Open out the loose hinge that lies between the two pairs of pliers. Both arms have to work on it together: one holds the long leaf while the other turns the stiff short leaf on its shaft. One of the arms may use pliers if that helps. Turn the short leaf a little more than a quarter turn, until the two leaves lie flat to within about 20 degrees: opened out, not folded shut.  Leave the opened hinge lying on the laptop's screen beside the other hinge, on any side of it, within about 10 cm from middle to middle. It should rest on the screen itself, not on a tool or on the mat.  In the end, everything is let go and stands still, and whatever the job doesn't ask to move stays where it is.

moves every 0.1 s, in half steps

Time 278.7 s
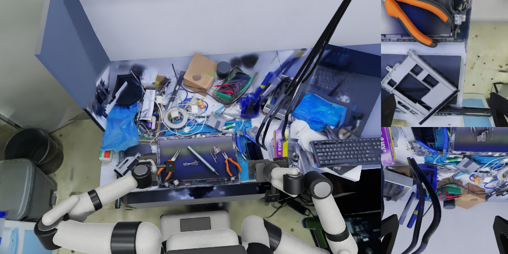C567 R564733315493583556401499489089e612727232 L457780314498600501508501400089e407693256

R489516502491506514494 L513504506499500497500
R481528506485512526494 L523508512500498494500
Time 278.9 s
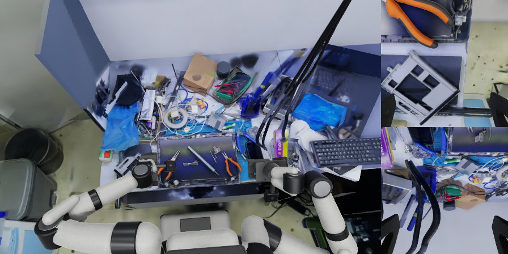C567 R563735315490584553401493492085e612727232 L458780315499600501508501400089e407694257

R475540506480512533490 L543512521498496489486
R477540507481514531494 L550518520494494487487
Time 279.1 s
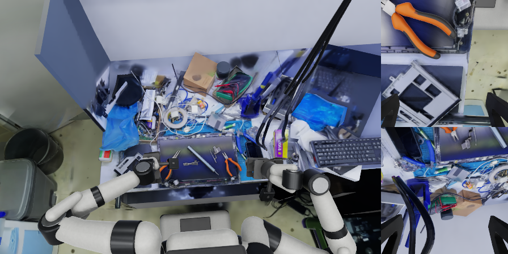C567 R560739316482586547402481497079e612728231 L462781317503600500510500400079e408697260

R478538507481514531490 L557518524496496486484e518526544
R477538507481514531493 L560518523497496484491e519524543
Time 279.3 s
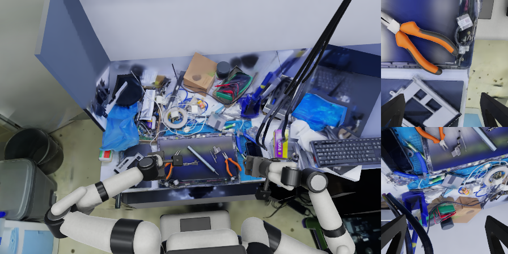C567 R558743316474587542404470502072e612729231 L467783319509600498512497401068e409700264

R478538509481516531490e494526498 L557514530498498487486
R478538509480516533494e494530498 L559512531499498485492
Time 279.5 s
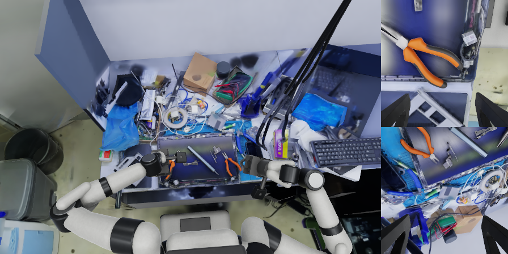C567 R555749316465587535409460510065e611731230 L473783322513599498512496401059e411702268

R479528512485514531491 L562518524495496483487
R478524514487514531494 L559522520494496485491
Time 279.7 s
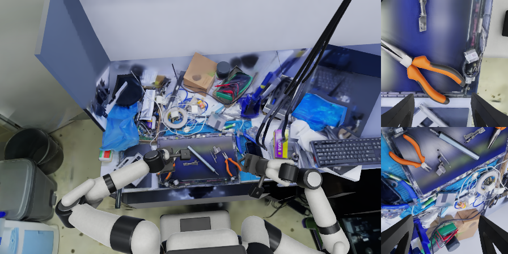C567 R552751317458585532414451516059e611733230 L478785324519598496513494401051e413707271

R479534512483516532490 L559520525496496486486
R479538512481516531494 L559516525496496486491
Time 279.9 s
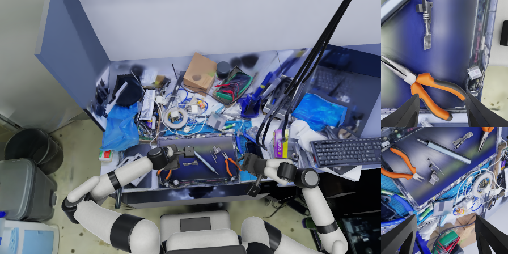C567 R549754318449581529422443524053e611734230 L484787327524597495513492401041e415711274

R479538512481516531490e492526499 L557520524494496485486
R481536512481516531494e492530499 L558524522494496485490
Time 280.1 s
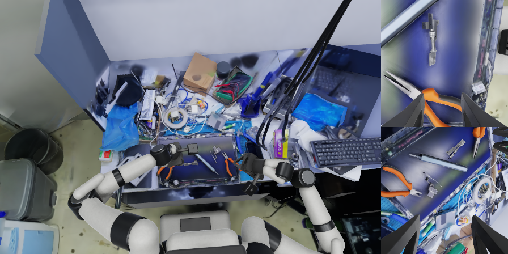C567 R546760318441577524430437533046e610736229 L489788330528596494515490402032e418715277

R482526515483516530490 L553534518496496486488
R480526516485514531494 L552540516496496486493
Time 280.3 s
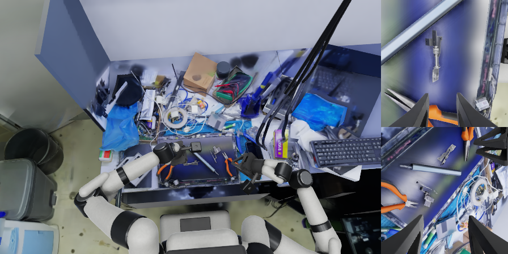C567 R544762318433571523439431540040e610738229 L494792332532594493515488402024e420719278

R480534514481514530490 L534552512497498490500
R486534516482516528494e493520502 L521554507
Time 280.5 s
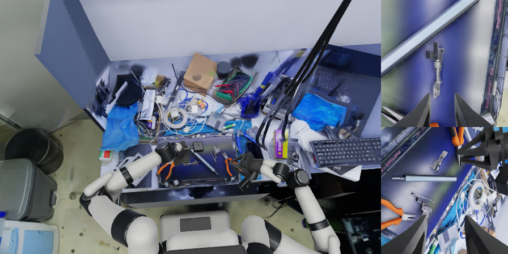C567 R541766319427565520449428547033e610739230 L496796333536593492515486402022e422723279

R492524510488510517500e490526499 L511538504
R495514515492512516494 L508526503
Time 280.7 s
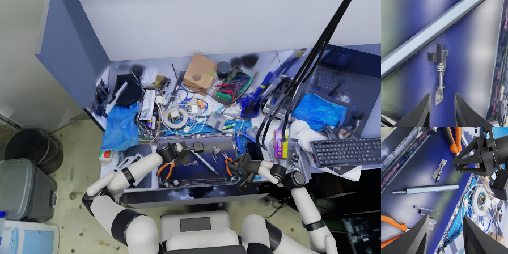C567 R539768319423561519455427552030e609741230 L497799333536593492516485402022e423725279

R495514520492512518493 L506522502
R493524514489512519500 L502522501
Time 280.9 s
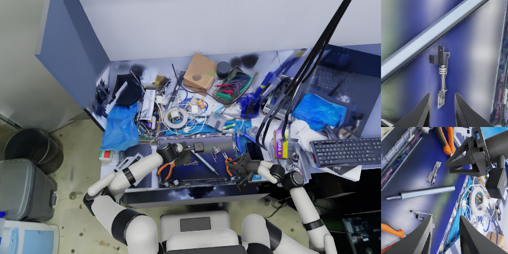C567 R538770320419556519462426556025e609742230 L497801333536593492516486402022e424726279

R500514513495508509500 L503516499
R501510511495506507494e489518501 L504508501
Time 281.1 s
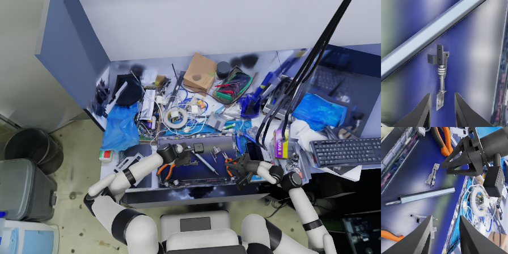C567 R537771320418553519466426558024e608743230 L497802333536593492516485402022e424727279

R500510513495506509494e487522500 L501506503
R502512511495508507500 L501506503
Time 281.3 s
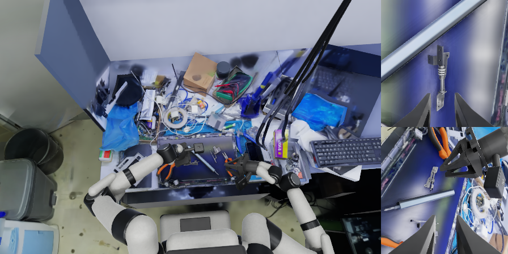C567 R536772320416551519469426560019e607745230 L497802333536593492515485402022e424727279

R502510511496506505500 L501506503
R499510510495506507500 L502504501
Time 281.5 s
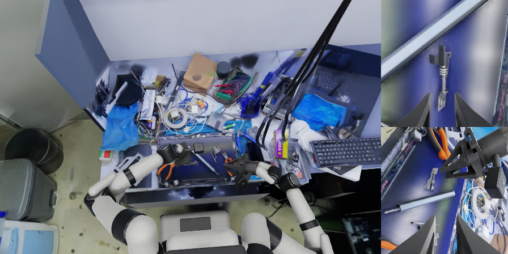C567 R535773320415549519471427562019e607745230 L497802334536593492516486402022e424727279

R500510513495508507500 L503502499
R502510513495508507500
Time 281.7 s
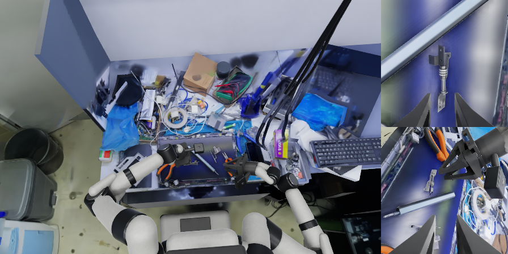C567 R535774320414547519474427563019e607745230 L497802333536593492516486402022e424727279

R504508512497506503500
R507504511e492512499
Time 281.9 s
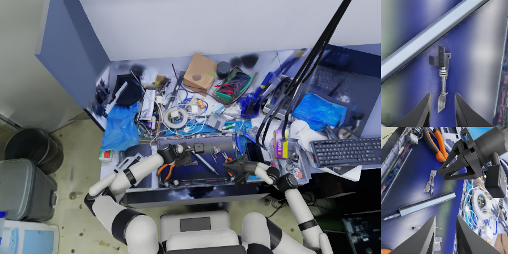C567 R535774321413546520476427564019e607746230 L498802333536593493516486402022e424727279

R507500509e492512499
R506504506
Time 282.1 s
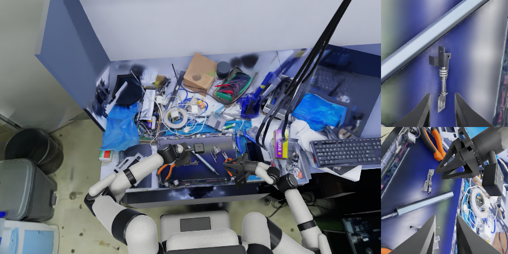C567 R535774321413546520477427564019e606747230 L498802333536593493516486402022e424727279

R504504506
R504504506
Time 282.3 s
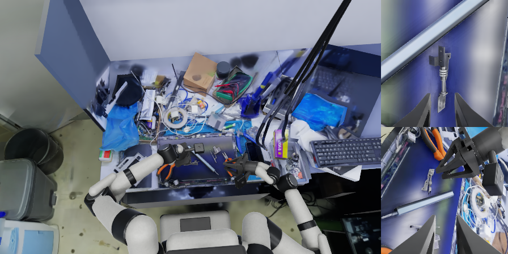C567 R535774322414546520477427564019e606747230 L498802333536593493516486402022e424727279

R505504504
R504504501
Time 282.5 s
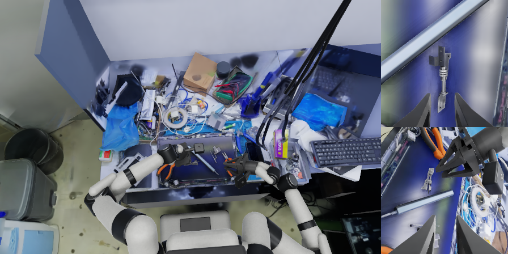C567 R535774322414546521477427564019e606747230 L498802333536593493516486402022e424727279

hold
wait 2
L504514499
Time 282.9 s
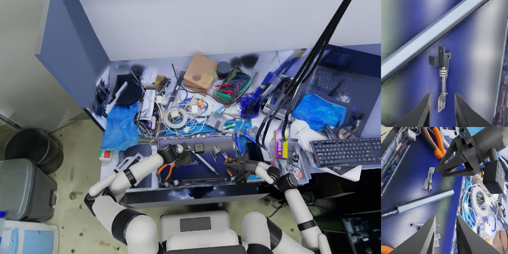C567 R535774322414546521477427565019e606747230 L498803334536593493516487402022e424727279

L510524497500498500500
L510528495
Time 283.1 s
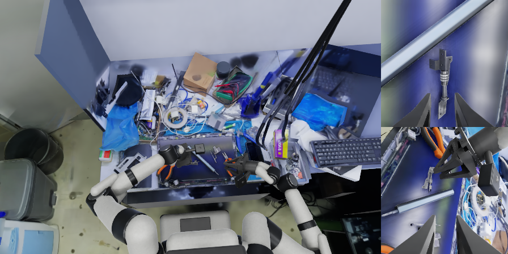C567 R535775322414546521477427565019e606747230 L499805333536593493516486402022e425729279

L508522496
L502514501
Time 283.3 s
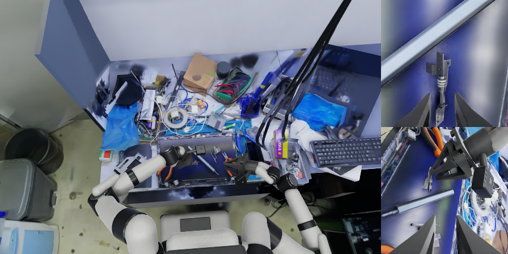C567 R535775322414546521477427565019e606747230 L499807333536593493517486402022e426730279

L504510501
L504512499
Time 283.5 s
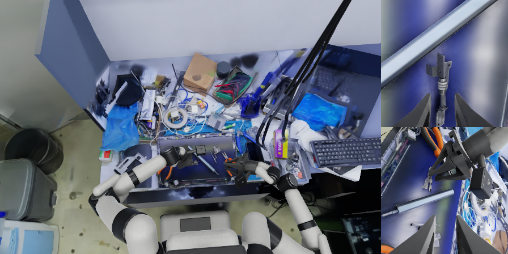C567 R535775322414546521477427565019e606747230 L500808333536593493517486402022e426731280

L504514499
L504514499
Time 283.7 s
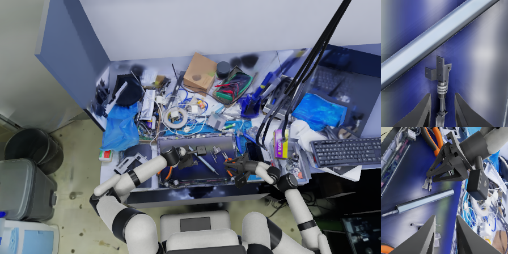C567 R535775322414546521477427565019e606747230 L500809333536593493517486402022e427732280

L502508501
L502504501
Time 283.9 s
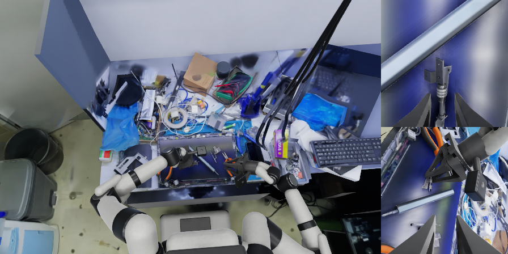C567 R535775322414546521477427565019e606747230 L500810332536593493517486402022e427732280

L501504503
L501504503500500500494
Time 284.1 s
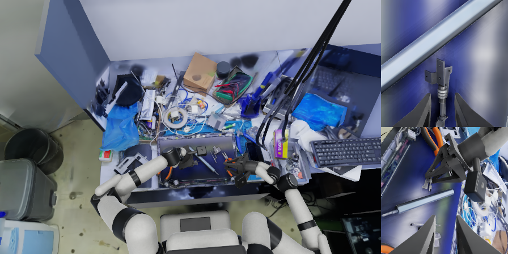C567 R535775322414546521477427565019e606747230 L501810333536593493517486402021e427732280

L499504502500500500494
L500502500500500500480
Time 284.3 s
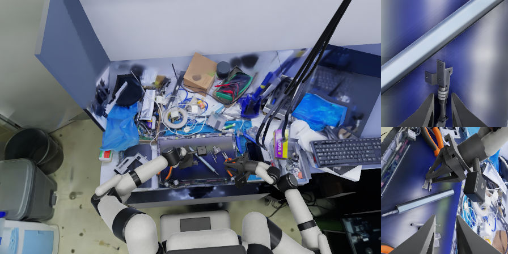C567 R535775322414546521477427565019e606747230 L501810333536593493517486402013e427732280

L498502499500500500484
L498502499500500500491
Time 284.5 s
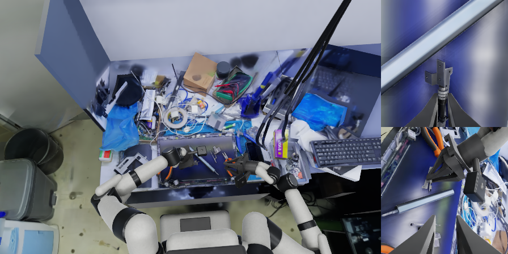C567 R535775322414546521477427565019e606747230 L501810333536593493516486402009e427732280

L498502499500500500491
L498502499500500500491
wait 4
R492502504497502501500 L500492500
R485504506493504502500 L500482500
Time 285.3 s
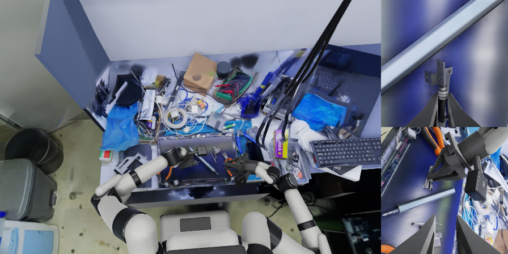C567 R535776322414547521478429567019e606747230 L501810333536593493516486402009e427732280

R470508508487510502500 L497466501498508493491
R456508512484514503500 L494452504499516485491
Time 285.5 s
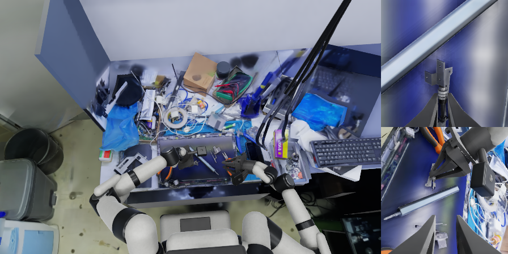C567 R533778324416549522481434572019e606747231 L501808332538592491512486402009e426731279

R449508512483514505500 L491456507498522480491
R454508516484514503500 L490466511499522478491
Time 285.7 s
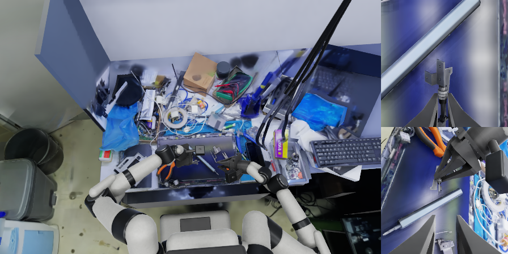C567 R528780325416550523486439578019e606748232 L501804333545589488502485401009e423728278

R454506518484514503500 L493474508499524478491
R452504517484514503500 L487478508496524480491
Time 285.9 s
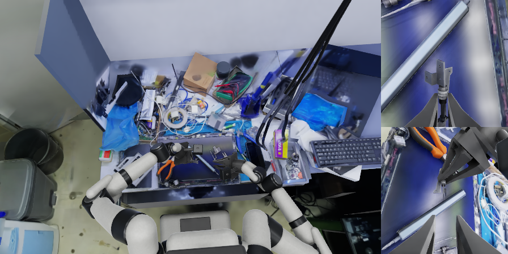C567 R523782326417551524490445583019e606748235 L501802333550585483491485401009e422727278

R453504520484516503500 L487478508496524480491
R454502522486516504500 L489478509498522480491
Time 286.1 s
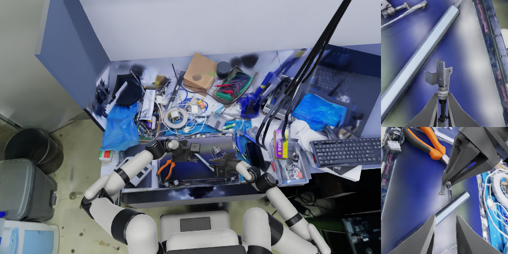C567 R519784327419553524495452588019e605749238 L500799334555581478481486403009e422727277

R457502521492512504500 L490484505498520482491
R462502519497508503500 L492486504496514486491
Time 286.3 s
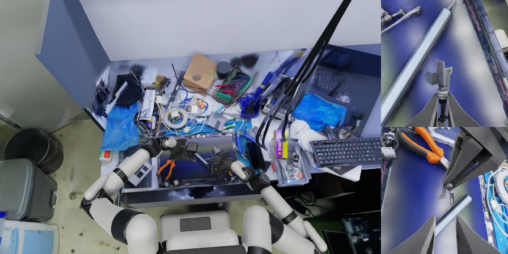C567 R515785328419553525498455589019e603751240 L498798335557578474474487404009e421728277

R471502517 L497488503497510490491
R478502516499504502500 L502486501497510490491
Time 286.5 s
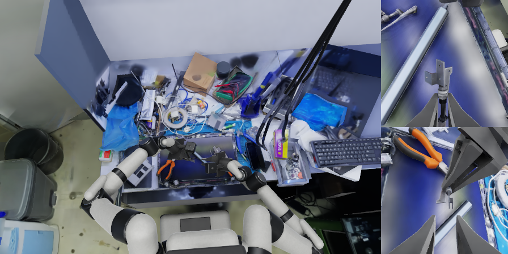C567 R512786329419553525499456590019e602753242 L498798335558576471471487405009e421728277

R485502514 L503486503499508491491
R485500512 L503488503498506493491
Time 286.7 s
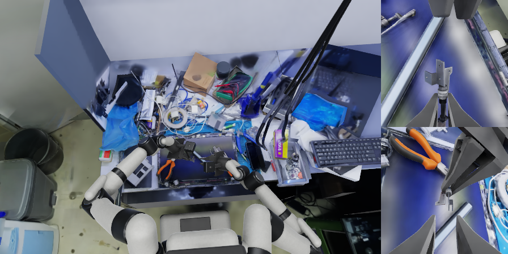C567 R510787330419553526500456590019e600754243 L497798335559575470468487406009e422728277

R488502511e502494518 L504488501498504493491
R489502507e504492518 L505488504500504494491
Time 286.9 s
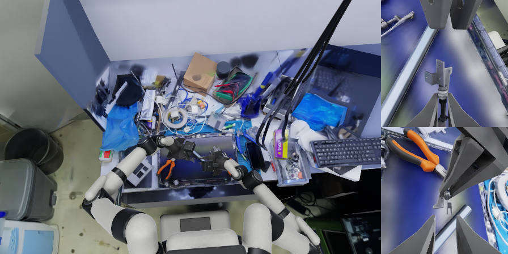C567 R509787331419552526501456590019e600754244 L498797335560574469466488407009e422729277

R491500507 L503488503499504496491
R493504508 L501490503498504495491
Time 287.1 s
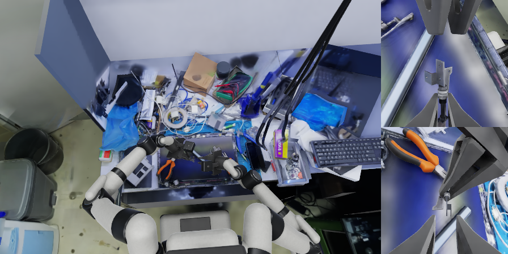C567 R508788331419553526500456590019e600754245 L497797335560573468465488407009e422729277

R491504507 L503488503498506495491
R494498506 L503490503
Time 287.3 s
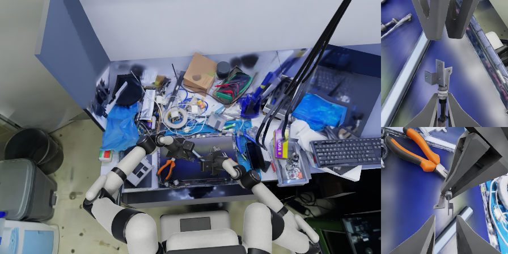C567 R507789331419553526500456590019e600754246 L497797335560572466463488408009e422729278

R496496505e507490511 L505490504
R499496504e509488510 L505490504
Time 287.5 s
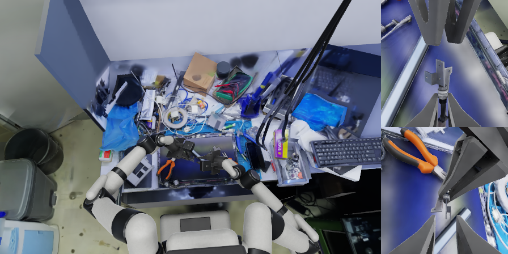C567 R507788332419552526501456590019e600754246 L497797335561572466463488408009e423729278

R499496502 L503490503
R501496503 L503492503
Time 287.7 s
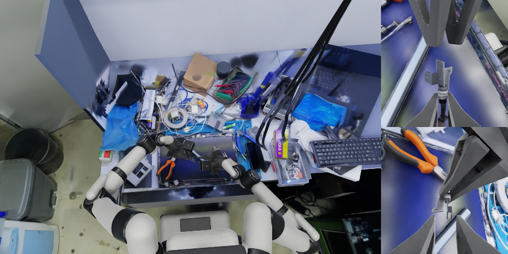C567 R507788332419552526500456590019e600753247 L498796335561572466463488408009e423730278

L501496503
hold
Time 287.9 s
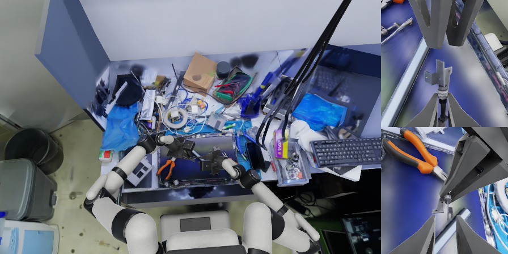C567 R507788332419552527501456590019e600753247 L498796335561571466463488408009e423730278

hold
hold
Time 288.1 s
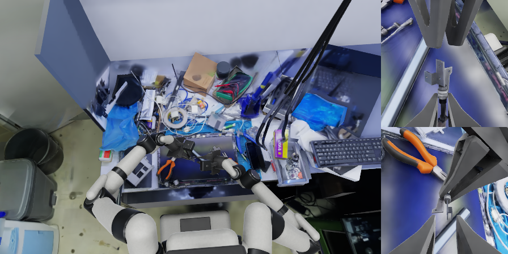C567 R507788332419552527501456590019e600753247 L498796335561571466463488408009e423730278

R492504504
R487510506
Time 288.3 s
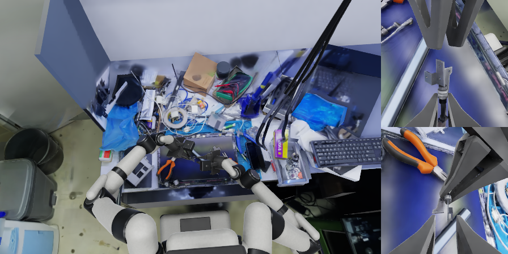C567 R506789332419552526501456590019e600753247 L498796335561571466463488408009e423730278

R489514509498498499500
R494506506
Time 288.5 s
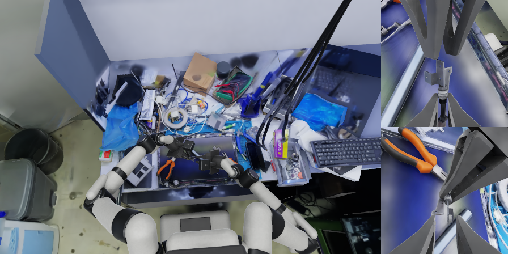C567 R506790333419552526501456590019e599754248 L498796335561571466463488408009e423730278

R492504504500498500495
R490508499500498500495e503492516
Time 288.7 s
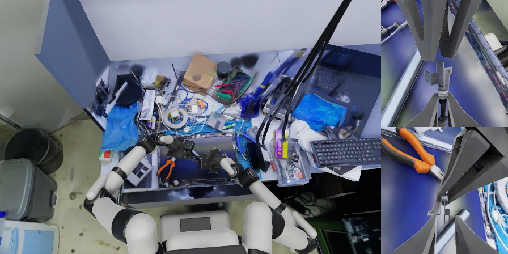C567 R505790334419552526501457590016e599754249 L498796335561571466463488408009e423730278

R492508499e505488517
R499500504
